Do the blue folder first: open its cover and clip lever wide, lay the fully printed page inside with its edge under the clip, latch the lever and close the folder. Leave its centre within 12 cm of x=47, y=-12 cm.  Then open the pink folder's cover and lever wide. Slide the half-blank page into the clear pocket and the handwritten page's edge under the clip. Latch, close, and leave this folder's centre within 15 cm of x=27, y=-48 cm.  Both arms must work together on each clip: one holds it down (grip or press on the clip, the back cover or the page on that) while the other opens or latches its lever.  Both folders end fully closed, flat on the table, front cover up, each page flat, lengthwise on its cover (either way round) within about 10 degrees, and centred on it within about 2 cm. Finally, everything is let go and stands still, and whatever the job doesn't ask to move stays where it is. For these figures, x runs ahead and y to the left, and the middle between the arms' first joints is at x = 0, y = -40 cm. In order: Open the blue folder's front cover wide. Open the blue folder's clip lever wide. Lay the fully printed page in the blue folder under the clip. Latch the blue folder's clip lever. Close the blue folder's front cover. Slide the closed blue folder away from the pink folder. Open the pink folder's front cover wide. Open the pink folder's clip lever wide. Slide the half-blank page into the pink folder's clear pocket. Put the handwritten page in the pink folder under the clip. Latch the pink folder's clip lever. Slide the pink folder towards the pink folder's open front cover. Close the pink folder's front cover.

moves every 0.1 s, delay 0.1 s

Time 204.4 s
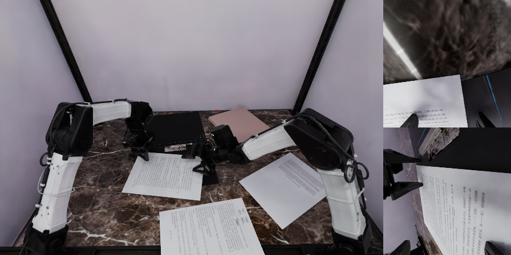C539 R488650382418555518553584487078 L446658401521597492530501595059

R501505497 L500533470485502504500
R501505497 L500533470486502504500
R501505497 L500533470486501504500
R501505497 L500533470486501504500
R501505497 L500533470486502504500
R501505497 L500533470486502504500
R501505497 L500533470486502504500
R503505501 L500533470486502504500
R506505504 L500533470486501504500
R508505508 L500533470486501504500
R511505511 L500533470486502504500
R513505515 L500533470486502504500
R514505517 L500533470486502504500
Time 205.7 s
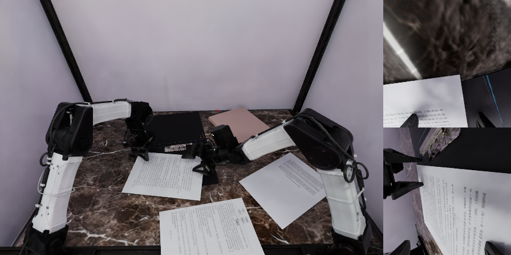C539 R488650382418554517553584488078 L446658401521597492530501595059

R516505520 L500533470486501504500
R517505522500502498500 L500533470485501504500
R519505525501503497500 L500533470486502504500
R520505528501504496500 L500533470486502504500
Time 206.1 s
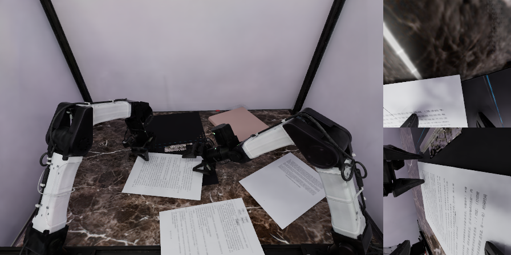C539 R489650382416552513551585488078 L446658401521597492530501595059

R520505530501505496500 L500533470486502504500
R520505531501505496500 L500533470486501504500
R519505530501505496500 L500533470486501504500
R519505530501505496500 L500533470486502504500
